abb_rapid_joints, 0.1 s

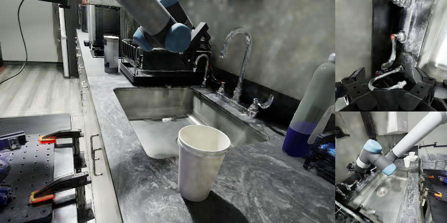R joints -174 -54 90 -176 -87 89, 802 237 164, 75 14 -65, -64 -9 -76, 85. Camera 284 -501 290, 43 81 -40, 90 -42 11
MoveAbsJ [-173.8,-53.6,89.6,-175.7,-86.6,88.8], vmax, fine, tool0;
g_MoveTo 84.9;

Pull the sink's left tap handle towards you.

MoveAbsJ [-174.2,-40.1,76.8,-176.5,-86.4,88.6], vmax, fine, tool0;
